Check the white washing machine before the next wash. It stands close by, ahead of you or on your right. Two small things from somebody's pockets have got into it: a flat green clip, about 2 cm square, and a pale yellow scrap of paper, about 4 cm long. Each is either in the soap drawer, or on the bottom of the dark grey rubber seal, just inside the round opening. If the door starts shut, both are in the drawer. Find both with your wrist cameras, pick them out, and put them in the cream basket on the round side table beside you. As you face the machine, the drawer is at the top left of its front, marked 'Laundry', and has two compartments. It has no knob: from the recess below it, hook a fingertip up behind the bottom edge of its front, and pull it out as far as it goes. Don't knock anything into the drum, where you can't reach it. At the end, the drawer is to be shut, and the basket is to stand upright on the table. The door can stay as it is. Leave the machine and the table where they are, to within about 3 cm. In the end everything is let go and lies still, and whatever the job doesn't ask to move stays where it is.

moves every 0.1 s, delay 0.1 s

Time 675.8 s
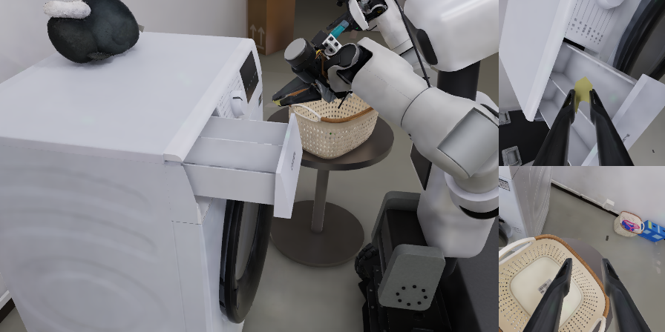C534 R551594553420555526504462592027e608607523 L509584416427557538568567530014e566575366

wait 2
R497498499e498499500
R491494493500497501500e494496500
R482488486499494503500e489493501
R473484478498492504500e484489500
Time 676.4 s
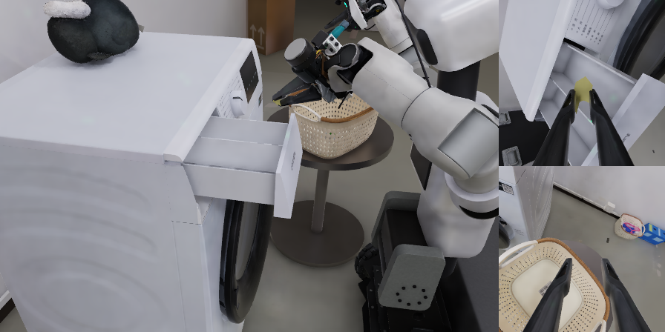C534 R549592551419554523502462593027e606606523 L509584416427557538568567530014e566575366

R465480469497489505500e479487499
R460478460496486505500e474486497
R457479452494483505500e469486495
R455482443492481504500e466487492
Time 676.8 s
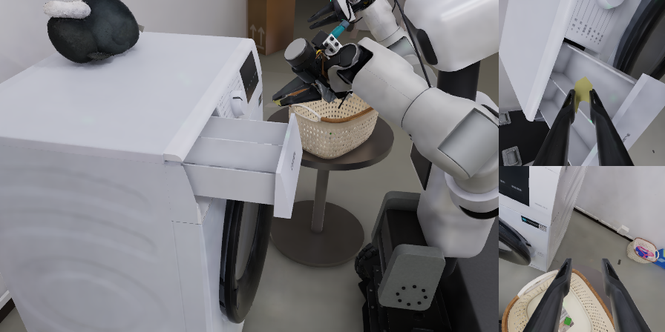C534 R534583537412548505488467594027e596601522 L509584416427557538568567530014e566575366

R454484434489480503500e463488489
R457487427487479502500e461490485
R462491422485478500500e460493481
R467495418483477497500e461496477
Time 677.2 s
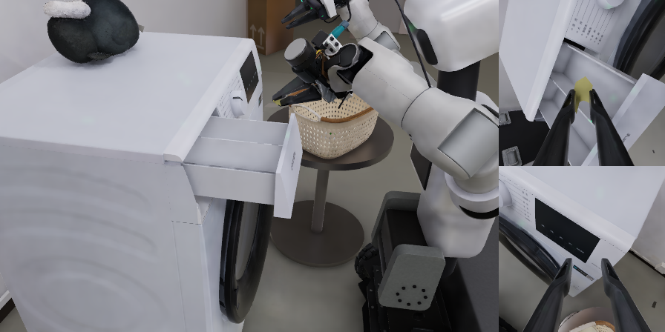C534 R515576508414542471461482590027e581596517 L509584416427557538568567530014e566575366

R473499416482477495500e462499473
R481502415481477493500e464503471
R488505418481478490500e467506469
R494507422481480488500e471507467
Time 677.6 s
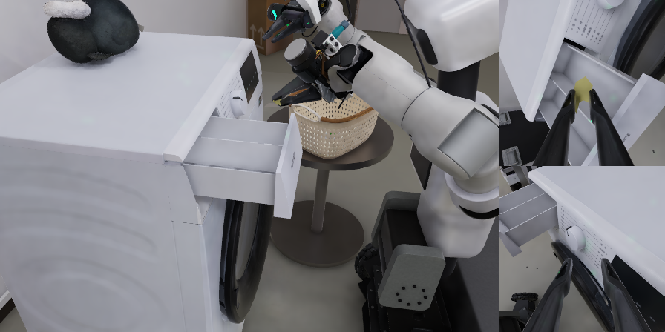C534 R505576473433535434433510573027e565596505 L509584416427557538568567530014e566575366

R499507427481481486500e475509467
R504507434482482485500e479510467
R507507441484485485500e484511469
R509507449487487485500e488510472
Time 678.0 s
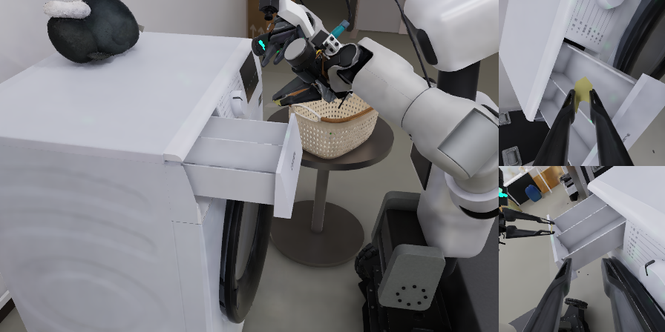C534 R506578443461524411421541546027e555599492 L509584416427557538568567530014e566575366

R509506458489488487500e491509476
R508505467491491489500e494508480
R506504477494494491500e496506486
R504502487496496495500e498504492
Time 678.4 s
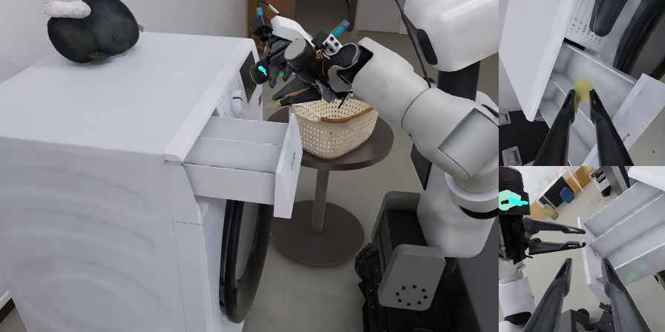C534 R509580426478516404425560527027e552603483 L509584416427557538568567530014e566575366

R501501495498498498500e499502497
hold
hold
hold
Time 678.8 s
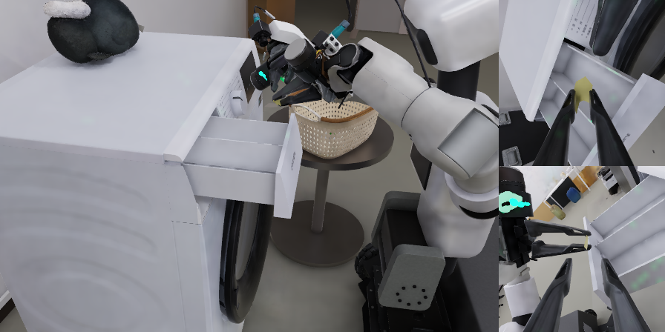C534 R510580424481514403426563523027e551603481 L509584416427557538568567530014e566575366

hold
R500501496
R500501494
R500500493
R499499496
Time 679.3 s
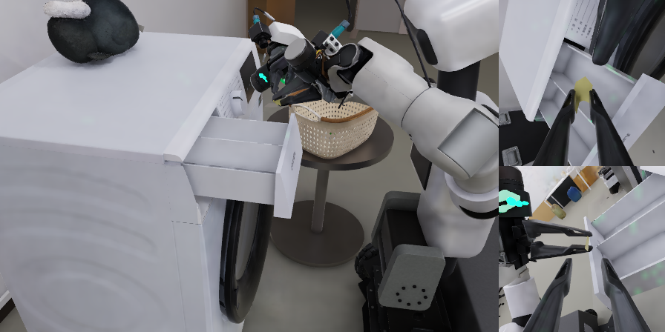C534 R510581423482514403426563523027e551603480 L509584416427557538568567530014e566575366

R499500496
R499500495
R499500495
R500500496
